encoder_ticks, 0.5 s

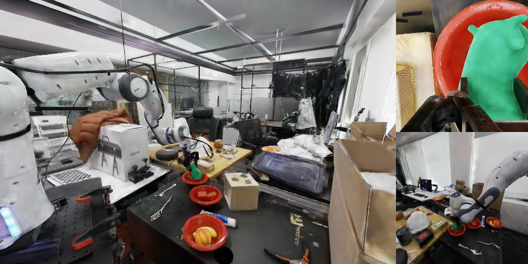R joints 21 71 0 -69 -23 147 -62, 718 256 106, 23 -15 -96, -96 -18 -20, 52. Camera 179 -564 558, 56 80 -20, 82 -57 0
2290,2857,2050,1269,1788,3719,1348,52

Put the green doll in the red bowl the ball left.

2292,2909,2048,1339,1792,3701,1346,14
